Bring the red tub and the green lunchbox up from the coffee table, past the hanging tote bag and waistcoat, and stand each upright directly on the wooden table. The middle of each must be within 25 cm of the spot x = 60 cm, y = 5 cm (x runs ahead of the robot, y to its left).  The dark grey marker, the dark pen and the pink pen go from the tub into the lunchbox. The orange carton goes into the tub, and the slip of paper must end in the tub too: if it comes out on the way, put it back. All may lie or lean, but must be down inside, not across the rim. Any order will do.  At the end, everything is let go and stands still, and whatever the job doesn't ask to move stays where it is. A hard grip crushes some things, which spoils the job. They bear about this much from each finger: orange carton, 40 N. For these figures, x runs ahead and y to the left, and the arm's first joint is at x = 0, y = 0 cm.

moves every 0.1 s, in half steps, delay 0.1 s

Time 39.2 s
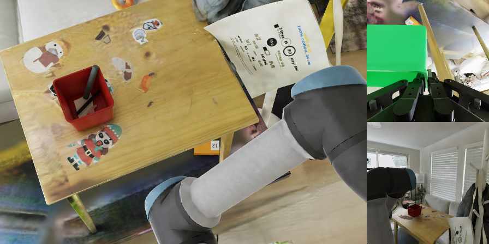C564 R580823391427562530446476419003

R488360467504496487497
R481354474509496486497
R473338478512496483497
R463326485516496482497
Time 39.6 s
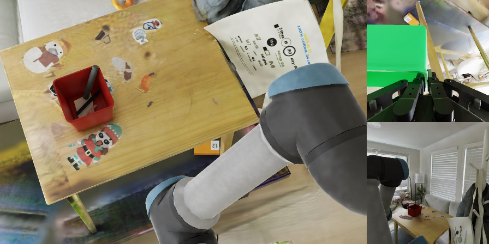C564 R578806388430565531446480418003

R469364488514498486497
R463362494517498483497
R458364499520498483497
R453358504524498482497
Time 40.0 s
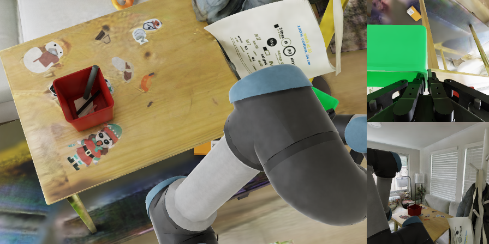C564 R574789387434567534446489416003

R449362508527498482497
R446368511527498482497
R449386511526500483497
R455400511524500485497
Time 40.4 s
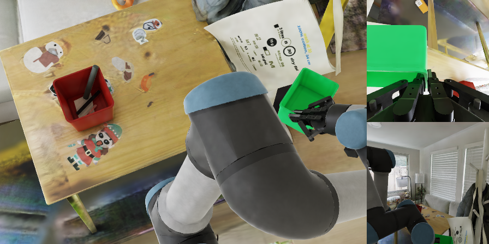C564 R568773388439567541446502416003

R462420509519500487497
R469436508516500490497
R477456505510500493497
R486472503507500496497
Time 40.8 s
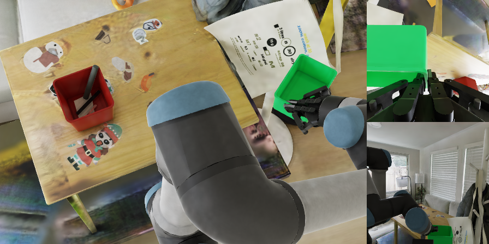C564 R564764389442567546446511416003

R492484500
R494490500
R496494499
R497494497
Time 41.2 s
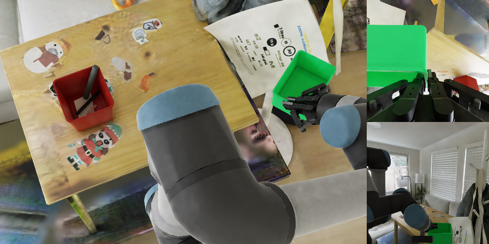C564 R563762390442567547446513417003

R499496499
hold
hold
hold
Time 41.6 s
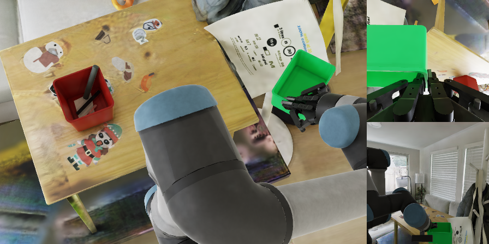C564 R563762390442567547447513416003

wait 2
R491504506500496500497
R464512521499486501497
R423524544497470503497
R370538568494454503497
R319552584494436503497
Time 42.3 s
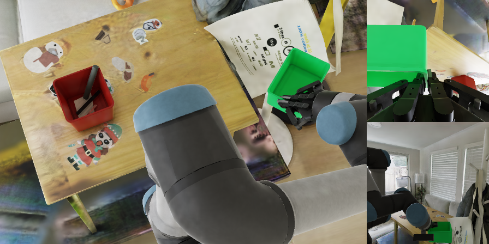C564 R557763393439567543453512413003

R273564591493424504497
R312552571494438503497
R290558563494432503497
R273564548493430501497
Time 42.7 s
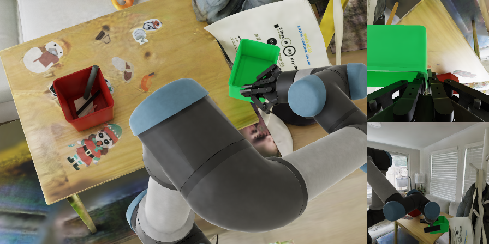C564 R533770403429566522479509403003

R253570537493424501497
R303556525493440501497
R310556512493442501497
R333548501496450501497
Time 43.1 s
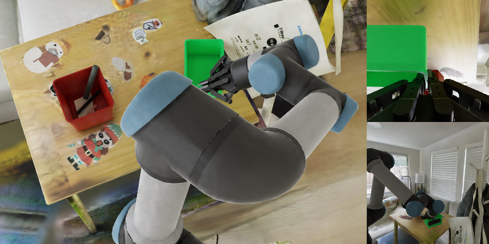C564 R507777407425566500506506400003

R364540498496460501497
R404530496497472500497
R442520498497482500497
R469512500500490500497
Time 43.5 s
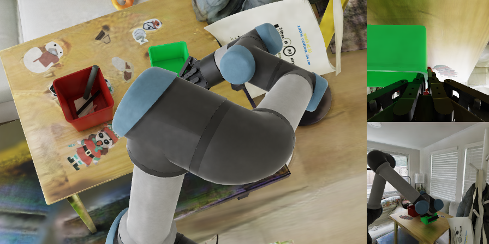C564 R492781406426566487521505402003

R484506501
R491504503
R496502501
R497502503
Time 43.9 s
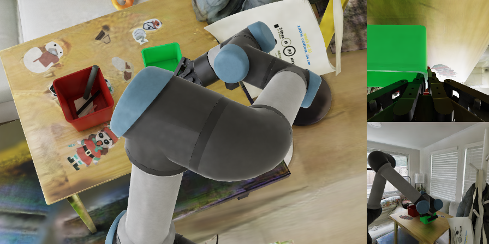C564 R490782406426566486523505403003

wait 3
R500512500
R501524499
R501536499
R500532497
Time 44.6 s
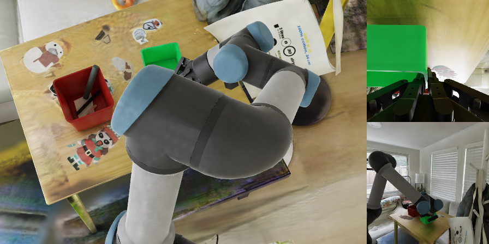C564 R490784407426566485524505403003

R500532497
R500528497
R500522497
R500518497
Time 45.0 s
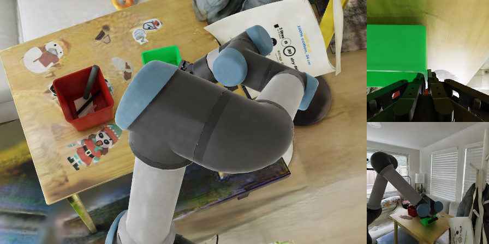C564 R490787407426566486524506403003

R499512496497500500519
R499508496497500500519
R499506496497500500519
R499504496500500500519
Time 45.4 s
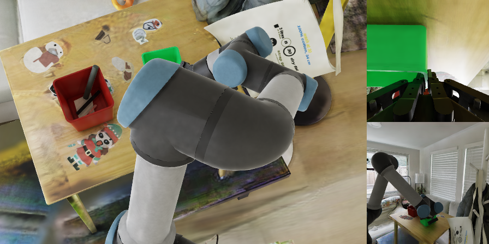C564 R490788407426566485524505403013

R499502496500500500509
hold
hold
hold
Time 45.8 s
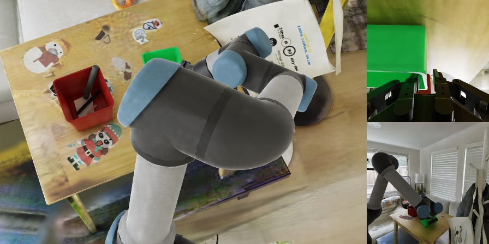C564 R490789406426566485524505403022

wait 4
R506496503
R508494503
R514488503
R520482506
R528466506
R537454509
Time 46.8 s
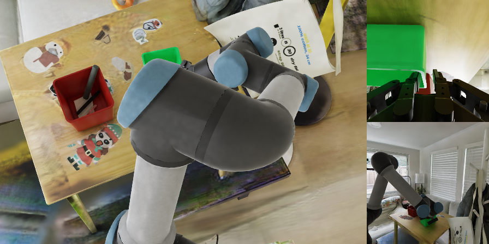C564 R491787406426566485524505403022

R541438510
R544424510
R539422509
R534424509
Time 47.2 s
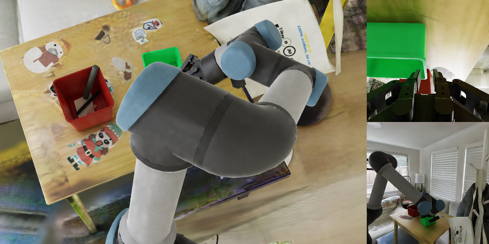C564 R496780407426566485524505403022

R525438506
R518450504
R513466504
R508480503
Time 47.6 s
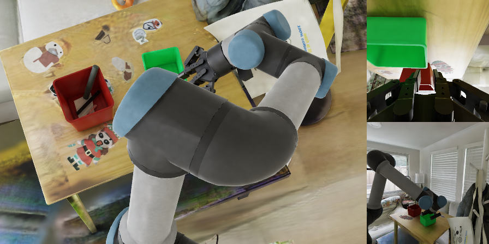C564 R498773408426566485524505403022

R506488503
R504494501
R504496501
R504498501
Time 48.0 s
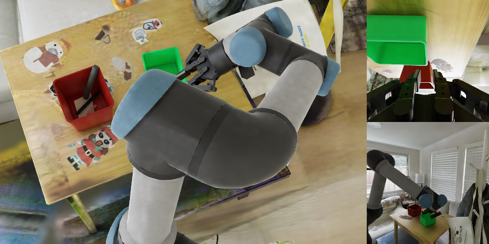C564 R499771408426566485524505403022

hold
hold
hold
hold
hold
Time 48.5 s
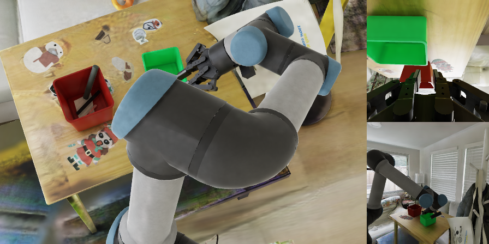C564 R499771408426566485524505403022

hold
R489502500500496497500
R462506498500484489500
R422512495503468477500
R378518493507450465500
R336520490513432451500
R302516486522420442500
